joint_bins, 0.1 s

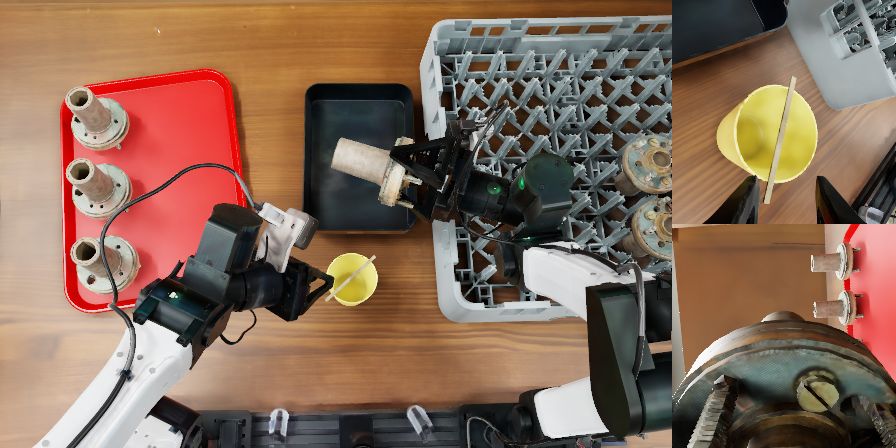R joints 5 95 32 62 -64 89, 335 -60 212, 33 94 -1, -4 0 -100, 93. L joints -24 64 35 -25 32 -12, 206 48 143, 21 -70 -68, -48 -68 55, 30. Camera 42 30 909, 30 -1 -95, -3 -100 0

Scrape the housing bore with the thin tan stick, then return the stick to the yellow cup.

128 128 128 128 128 128 141 118 128 130 123 114 132 69
